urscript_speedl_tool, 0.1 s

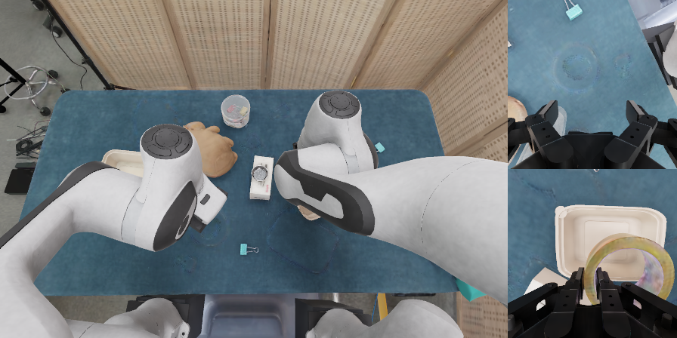R 143 719 277, -1 100 0, 44 1 -90, 14. L -156 665 144, -11 99 -11, -53 -15 -83, 81. Camera 856, 0 93 37, 100 0 0

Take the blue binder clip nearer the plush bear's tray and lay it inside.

speedl(in_tool([0.023, -0.008, 0.025, 0.02, 0.03, 0.04]), a=5) # right
rq_move(254) # right
speedl(in_tool([0.085, -0.003, 0.067, 0.04, -0.08, -0.31]), a=5) # left
rq_move(13) # left
